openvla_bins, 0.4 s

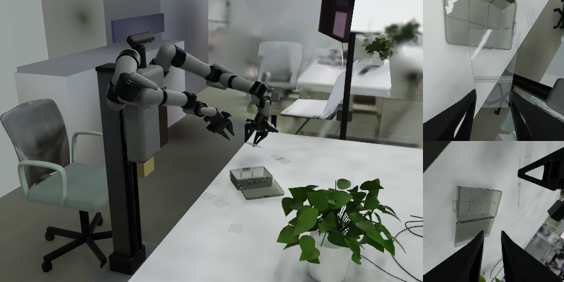R 77 -21 1835, 57 67 47, 69 -70 17, 24. L 175 5 1979, -43 90 -5, -79 -40 -47, 46. Camera 829, 0 -94 -34

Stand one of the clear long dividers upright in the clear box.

160 130 151 127 116 104 69 106 122 105 105 111 156 112
